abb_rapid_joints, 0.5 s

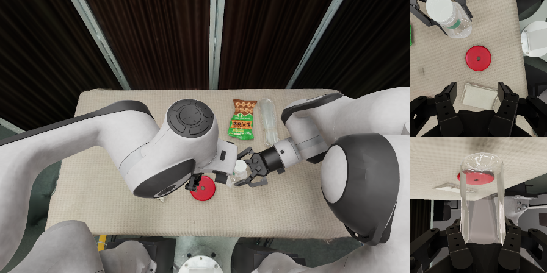R joints 6 18 -12 -144 58 97 -31, 303 -90 117, -38 86 -33, -91 -41 0, 50. L joints -58 -34 19 -157 14 124 4, 272 30 255, 1 0 -100, -99 17 -1, 60. Camera 113 -7 876, 39 4 -92, 7 -100 -1
T_ROB_R: MoveAbsJ [6.0,18.5,-12.1,-144.2,57.9,97.0,-31.3], vmax, fine, tool0;
T_ROB_R: g_MoveTo 49.9;
T_ROB_L: MoveAbsJ [-58.3,-34.5,19.3,-157.2,13.7,123.6,4.5], vmax, fine, tool0;
T_ROB_L: g_MoveTo 60.1;

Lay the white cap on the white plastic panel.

T_ROB_R: MoveAbsJ [13.4,15.6,-2.5,-149.4,72.8,105.2,-29.8], vmax, fine, tool0;
T_ROB_R: g_MoveTo 10.2;
T_ROB_L: MoveAbsJ [-60.1,-34.6,19.9,-155.4,13.2,121.7,9.2], vmax, fine, tool0;
T_ROB_L: g_MoveTo 60.0;
